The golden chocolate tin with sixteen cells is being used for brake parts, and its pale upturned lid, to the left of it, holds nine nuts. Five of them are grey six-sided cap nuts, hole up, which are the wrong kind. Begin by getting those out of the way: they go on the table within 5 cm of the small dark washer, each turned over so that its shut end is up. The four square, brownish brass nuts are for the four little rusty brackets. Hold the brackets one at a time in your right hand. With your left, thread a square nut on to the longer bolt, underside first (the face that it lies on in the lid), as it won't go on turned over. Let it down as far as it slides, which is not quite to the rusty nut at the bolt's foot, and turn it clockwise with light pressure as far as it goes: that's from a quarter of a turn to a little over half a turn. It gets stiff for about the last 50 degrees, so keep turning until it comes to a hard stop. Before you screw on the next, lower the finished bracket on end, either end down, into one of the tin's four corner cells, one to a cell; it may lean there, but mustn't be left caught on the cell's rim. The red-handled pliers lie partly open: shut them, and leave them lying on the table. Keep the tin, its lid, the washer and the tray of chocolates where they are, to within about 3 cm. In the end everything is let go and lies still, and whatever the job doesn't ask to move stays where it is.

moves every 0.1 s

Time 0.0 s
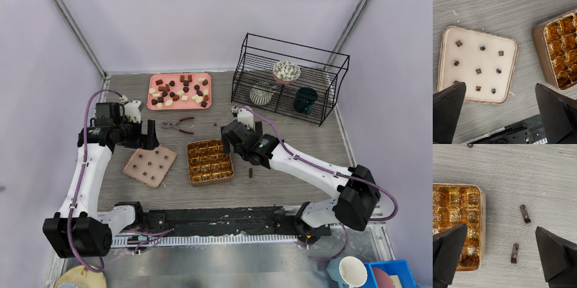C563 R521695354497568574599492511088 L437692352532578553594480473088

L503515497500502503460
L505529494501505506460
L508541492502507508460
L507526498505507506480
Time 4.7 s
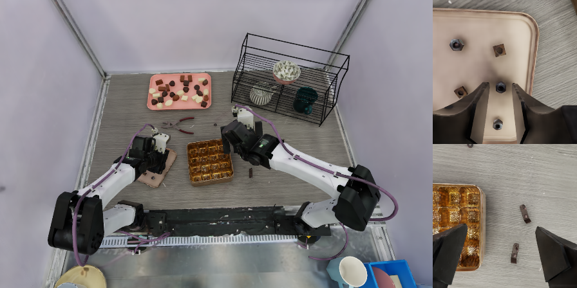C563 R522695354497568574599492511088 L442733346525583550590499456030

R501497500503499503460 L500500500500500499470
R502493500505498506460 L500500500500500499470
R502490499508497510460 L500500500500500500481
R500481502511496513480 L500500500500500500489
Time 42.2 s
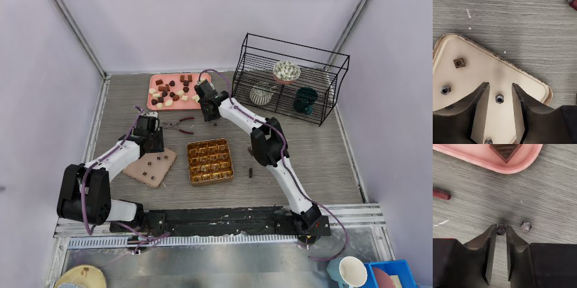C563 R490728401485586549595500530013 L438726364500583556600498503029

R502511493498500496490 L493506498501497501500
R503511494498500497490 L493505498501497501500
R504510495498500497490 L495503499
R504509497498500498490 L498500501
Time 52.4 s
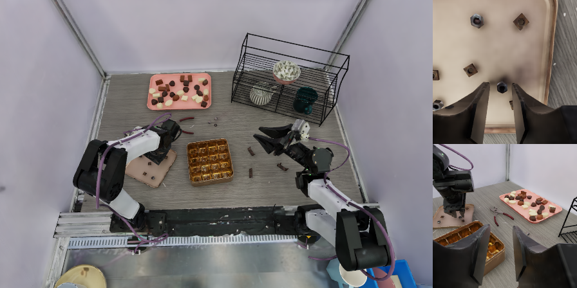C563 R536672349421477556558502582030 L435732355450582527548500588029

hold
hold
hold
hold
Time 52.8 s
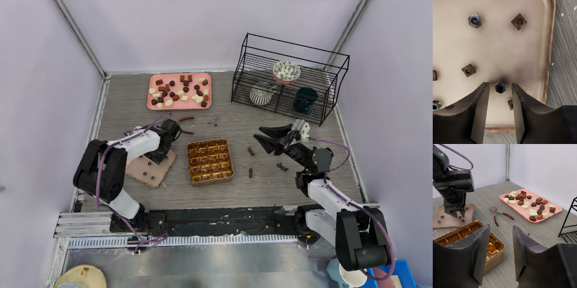C563 R536672349421477556558502582030 L435732355450582528548499588029

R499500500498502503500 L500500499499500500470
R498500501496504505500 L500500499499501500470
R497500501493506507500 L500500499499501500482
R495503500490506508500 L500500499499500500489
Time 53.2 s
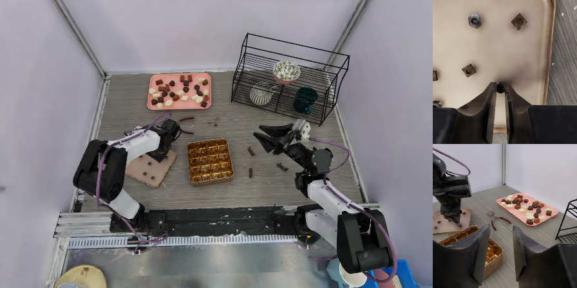C563 R535669350424473559561502579030 L435732355450582528548500588012

R496508501487506508500 L500500499499500500489
R497514503483507508500 L500500499499500500489
R497518504481507508500 L502487504505500497490
R497519504481507509500 L504474508510500495490
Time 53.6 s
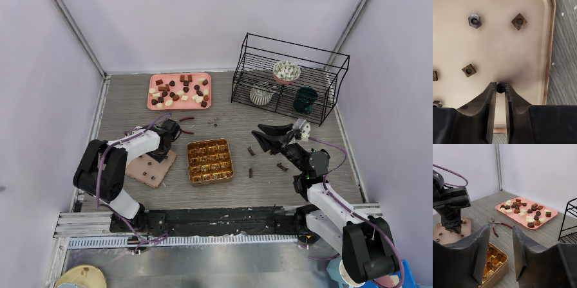C563 R534667350430471565565511575030 L435732356451582528548499588012

R497519504481507509500 L516469509509503488490
R498521504481507509500 L526467509507507482490
R497521503481507508500 L534472506502510478490
R497520503482507508500 L540475506499513475490
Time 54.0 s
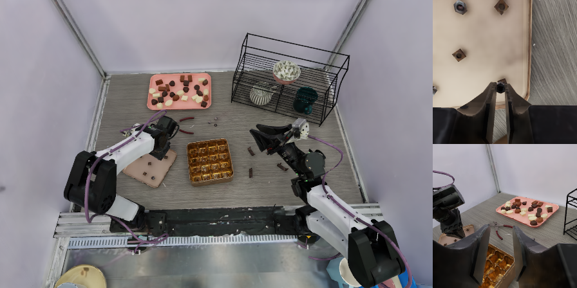C563 R533667350437472572568524569030 L441726356465587534552488584012

R497520503482507508500 L544473508499514473490
R498520503482507508500 L545470509500514472490
R497519503483506508500 L545468509500514472490
R497516503485506507500 L546466509501514472490
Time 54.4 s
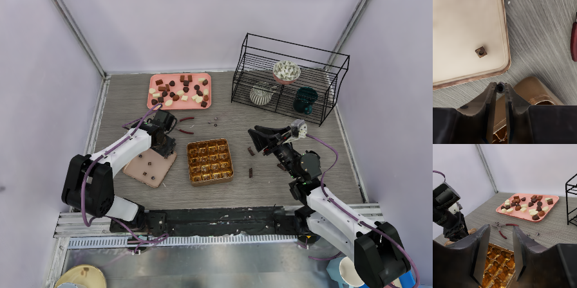C563 R532669351444476579570536561030 L453721357491594533558478578012

R496515504487505506500 L546466509501514471490
R495514505488504506500 L546465509501514471490
R494511506490503505500 L547464509501514470490
R492510507491502504500 L548464510501514470490
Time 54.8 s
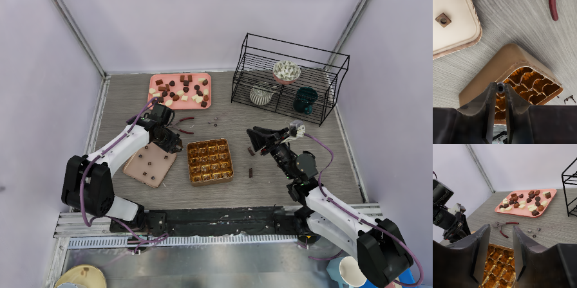C563 R531671352449480583571544555030 L464715357517594530560466572012

R490507507494501503500 L548465509501515470490
R489507506495500503500 L548467510501515470490
R488505506497499503500 L548465511502514469490
R488500505499499504500 L549462513503514469490
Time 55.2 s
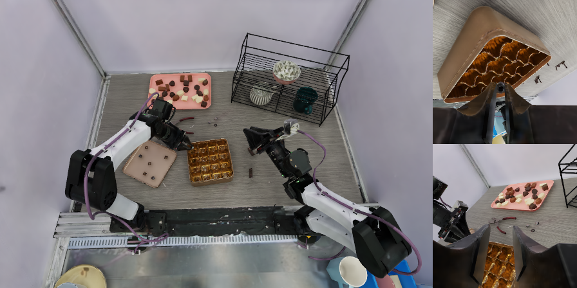C563 R529675355451486586573547550030 L475710356541589521560457568012

R491495503501498504500 L549459514504514468490
R493493499502498504500 L549458514504514468490
R495492497502498504500 L550457513504515467490
R495493497501498503500 L549457512504515467490
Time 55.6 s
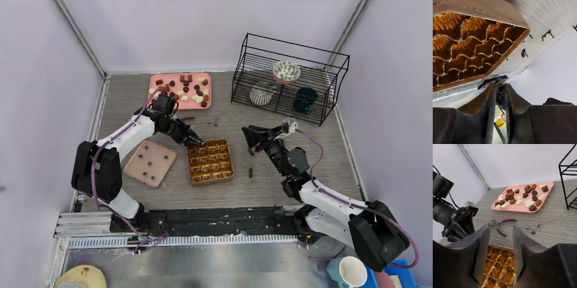C563 R528675356451484586573547550030 L486705358563577513554445564012

R495495497500497503500 L549455511504515466490
R495496497500497503500 L550454509504516466490
R495497497500497502500 L551452507504516466490
R496498497500497502500 L551451506503516465490
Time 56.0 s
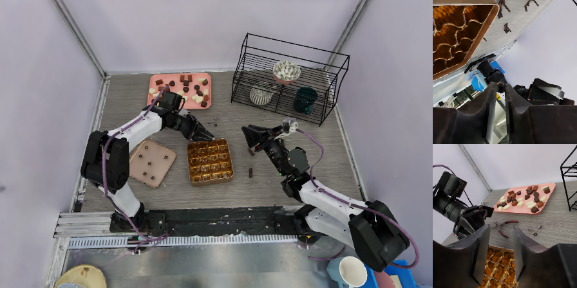C563 R527674356451483586572548550030 L498699360580559503546434559012

R497499498 L549450505503516465490
R498500499 L547449504502516465490
R498501499 L535454504503512472490
R499502499 L531454503504512473490
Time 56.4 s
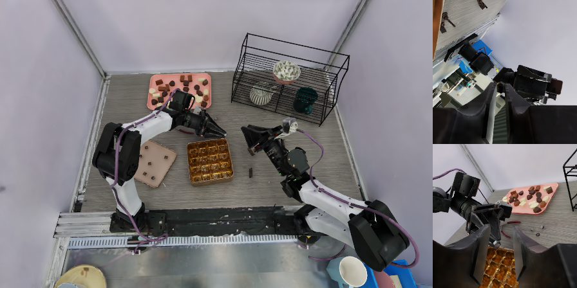C563 R527673355451483585571549551030 L509694361592539494536426557012

R499501499 L528455502504511475490
L528457502504512476490
L522463500504511480490
L518463499504510482490
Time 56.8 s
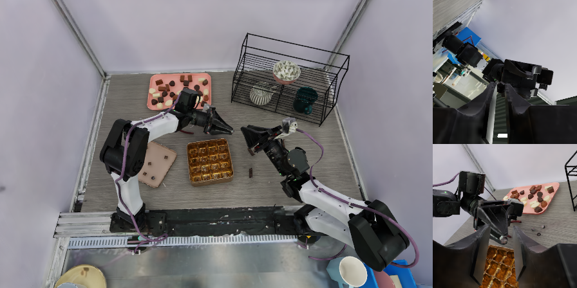C563 R527673355450483585570549551030 L516690362596525488527422557012

L515463499505509483490
L515465498505509484490
L514469497505509485490
L513470497505509486490
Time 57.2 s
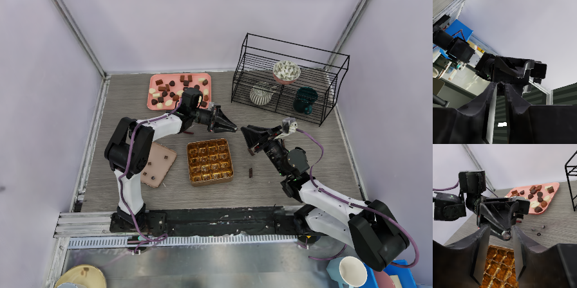C563 R527673355450483585570549551030 L519687363598516485522421557012

L512470497505509487490
L512470497505509487490
L510472496505508489490
L507474495506507491490
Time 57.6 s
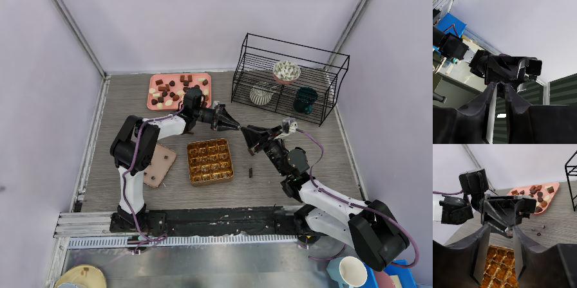C563 R527673355450483585570549552030 L522685363598510482518420557012

L504476494506506493490
L502477495506505493490
L502479495506505494490
L502480495506505494490
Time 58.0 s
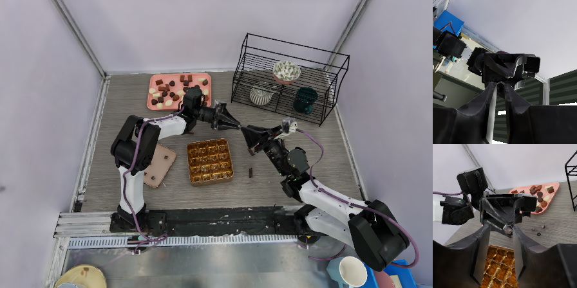C563 R527673355450483585570549552030 L522682363598507481517419556012

L502483495505504495490
L502488496504503497490
L501494497502502499490
L500497499
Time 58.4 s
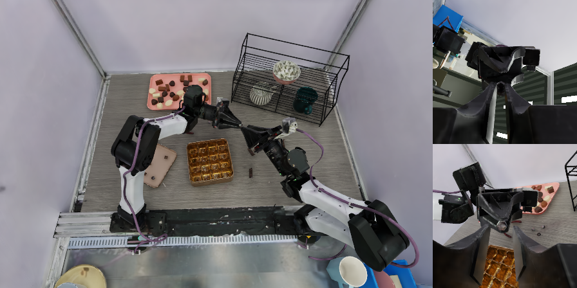C563 R527673355450483585570549552030 L522679362597504477516416552012

hold
hold
hold
hold
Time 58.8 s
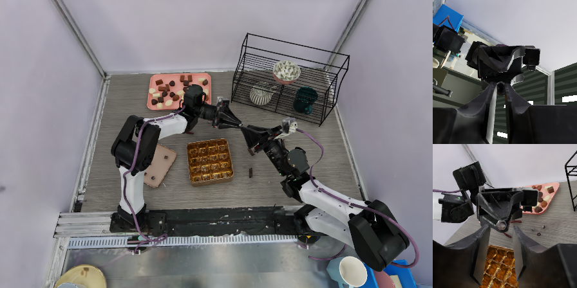C563 R527673355450483585570549552030 L522679362597505477516416552012

hold
hold
hold
L499498501
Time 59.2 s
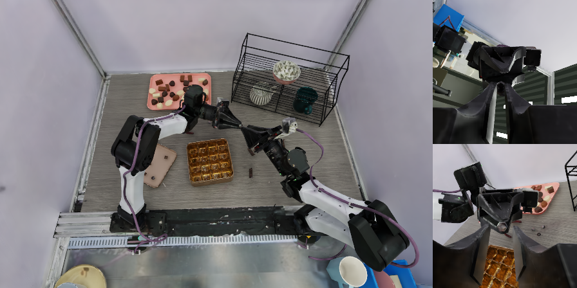C563 R527673355450483585570549552030 L522679362597505477517416552011

L499498501
L500498501
R498502502 L500498501
R496504503 L500498501
R495504503 L500498501
R494503504 L500498501
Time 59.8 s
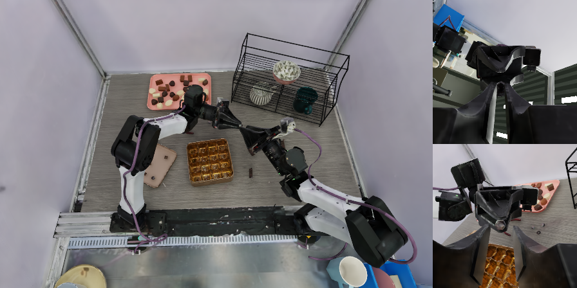C563 R526675356449484585570549551030 L522679362597505477517416552011

R494500504 L500498501
R494498505 L500498501
R494497505 L500498501
R496494504503501501500 L500498501
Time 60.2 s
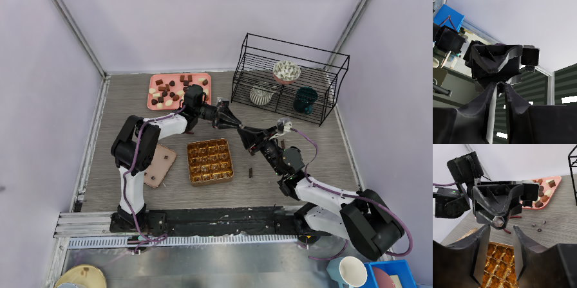C563 R524678356448486584570550551030 L522679362597505477517416552011

R498491504503502501500
R499490503503502501500
R500490503503502501500
R500490503503501501500
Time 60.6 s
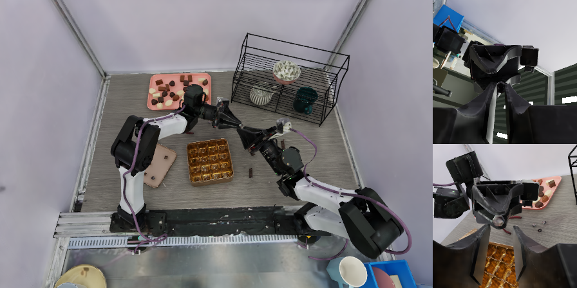C563 R524678357449485585570550551030 L522679362597505477517416552011

R500490503503501501500
R500491503503501501500
R500493502
R500498502
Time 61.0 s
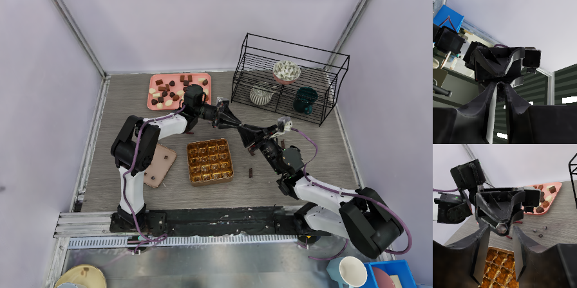C563 R524675357450482585570549552030 L522679362597505477517416552011

hold
R499502500
hold
hold
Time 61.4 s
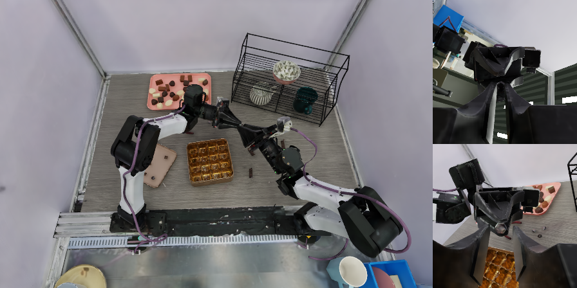C563 R524675357450483585570549552030 L522679362597505477517416552011

hold
R500500500500500500471
R500500500500500500471
R500500500500500500481
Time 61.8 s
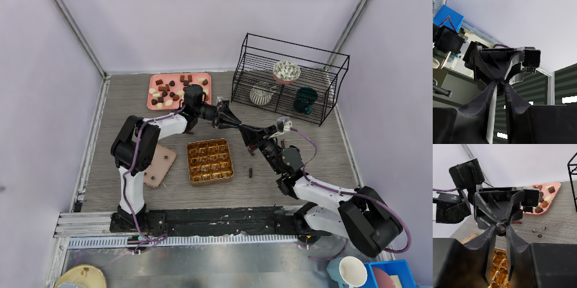C563 R524675357450483585570549552014 L522679362597505477517416552011

R500500500500500500488
R500500500500500500488
R500500500500500500488
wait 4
L500500500500500500519
L500500500500500500519
L500500500500500500517
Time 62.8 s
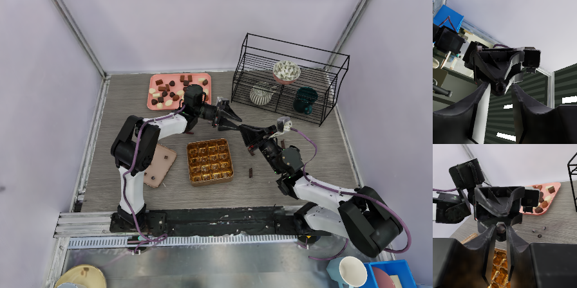C563 R524675357450483585570549552014 L522679362597505477517416552029

hold
hold
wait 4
R508497492 L496502504
R515494485 L491503508
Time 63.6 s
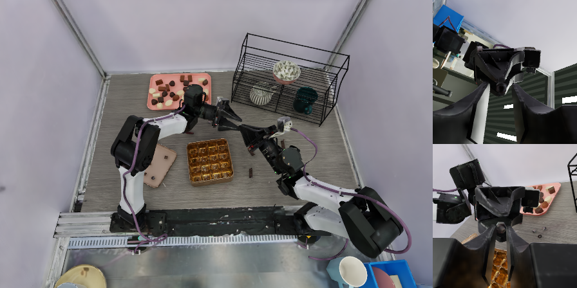C563 R524674357450481585570549552014 L522679362597505477516416552029

R510504494495499494490 L478509506504499506500
R502524507488499488490 L466517502507498512500
R495544517483499484490 L465518498507499513500
R489551523480499481490 L461520492508499516500
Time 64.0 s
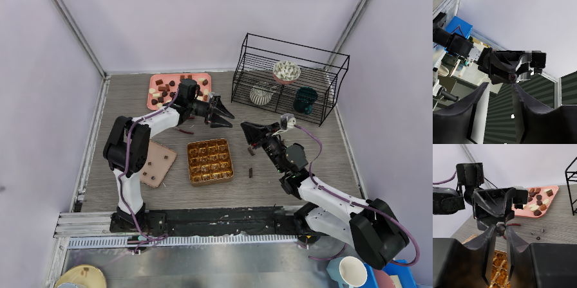C563 R525673358450487586573547550014 L515679366598514482520413545029

R489548522480499481490 L460527488508500519500
R492532518485499484490 L465530487505500519500
R492533519485498484490 L461532485505500520500
R493539520484498482490 L457531484507500521500
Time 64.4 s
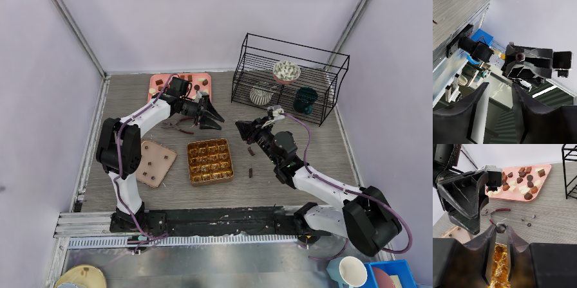C563 R521679365449505586579543544014 L505685365594531487533414538029

R495537517485498484490 L462525485506500518500
R494538518484499483490 L460521486508500519500
R495538517483499483490 L458521487509500519500
R496533515485499485490 L464520487506501517500
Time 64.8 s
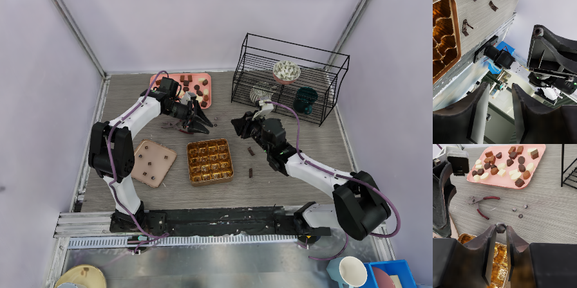C563 R517686372450522584584537540014 L494689364588548495547417529029

R496536517484499484490 L460523488506500518500
R497539516483499482490 L458527486506500520500
R498534514485499484490 L464526485504500517500
R498536515484499483490 L459528484504499519500
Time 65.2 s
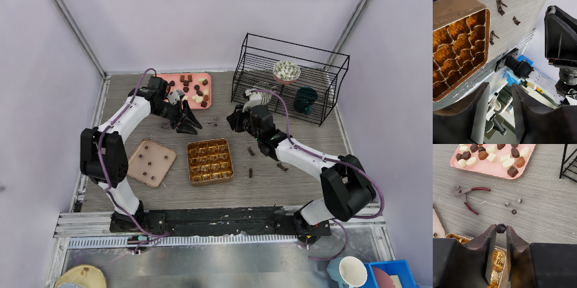C563 R513692378453538580588531537014 L484692365579561504559422521029

R499538515483500482490 L457530483504499520500
R500533514485501484490 L463529483502500518500
R501536514484501483490 L459530483503499519500
R502539512482501482490 L457531484504499520500
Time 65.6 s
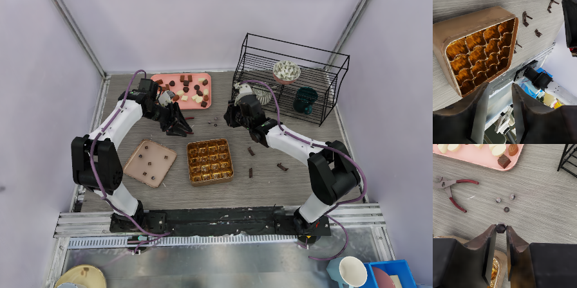C563 R510698385459552575591523534014 L473697364568572513570431516029

R502534510484501484490 L462530484502499517500
R501536511483500483490 L459529486503499518500
R502538508482500481490 L458530487505499520500
R502532506484500483490 L463530486503500517500
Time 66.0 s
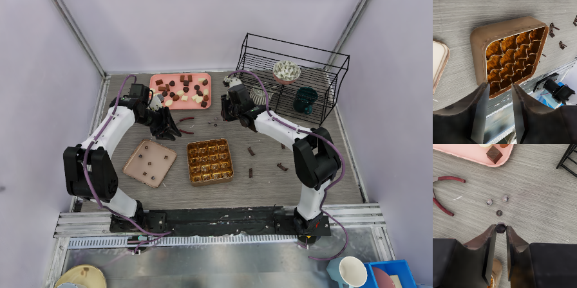C563 R507704393466565568594516532014 L462701362555581522580442514029

R502533505485500483490 L460529488505500519500
R505534500484500483490 L458529491507500520500
R505529501486500485490 L463528491505500517500
R505528500486500486490 L460529491506499518500
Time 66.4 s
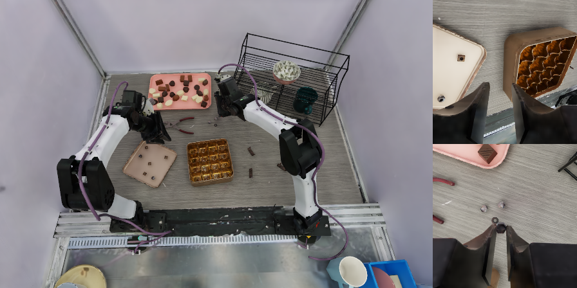C563 R504710399473574561595508531014 L451706361540586531588454512029

R507529497486500486490 L458529493507499519500
R507524496488501488490 L463528492505499517500
R508528495488500488490 L460528493506499519500
R509533493487500488490 L458527494507499520500
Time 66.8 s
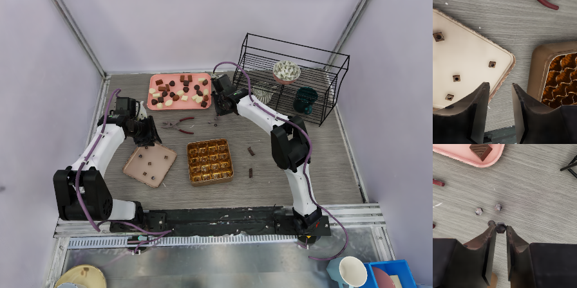C563 R502714401479580556595504531014 L440710361525588541594468511029

R509530493489500490490 L463527493506500518500
R510533491490501491490 L460527493506499519500
R511534488491501492490 L460526496507499519500
R510529490493501493490 L462526495506499517500
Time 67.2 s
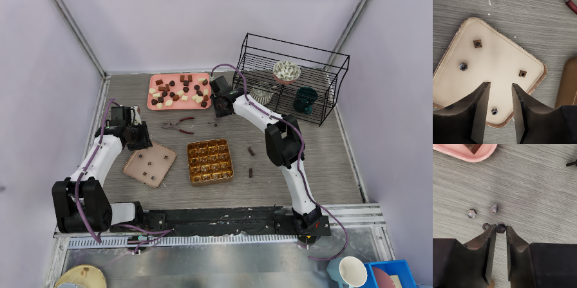C563 R503721401483584551595500531014 L429715360510586550598482512029

R508527491494500495490 L466526495505499516500
R508524492495500496490 L472525497504500514500
R507522493496500496490 L477525497503501512500
R507522493496500496490 L481523496501501510500
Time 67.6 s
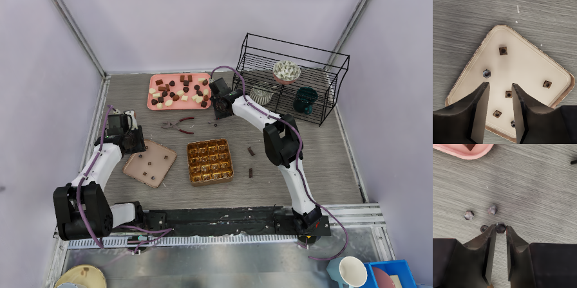C563 R503723402484585550595500531014 L422719360499583556599492512029

R508524492496501496490 L486522496500501507500
R508524491495501496490 L490522495499501505500
R509522491496501496490 L493523494498501503500
R508521491496501496490 L495524493497501503500
